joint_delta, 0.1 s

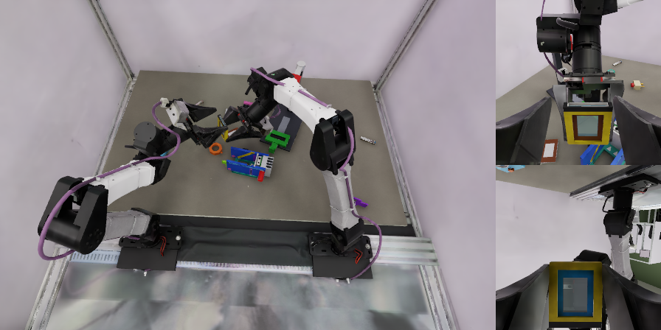R joints 34 128 120 -74 -48 97, 299 76 197, -35 67 -65, -87 -49 -3, 56. L joints -16 68 24 62 42 -9, 291 99 274, 49 -84 24, -86 -52 -5, 70. Camera -192 -1 869, 49 1 -87, 4 -100 2

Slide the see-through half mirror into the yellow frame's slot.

R499503502496501505487 L497503502494511492502
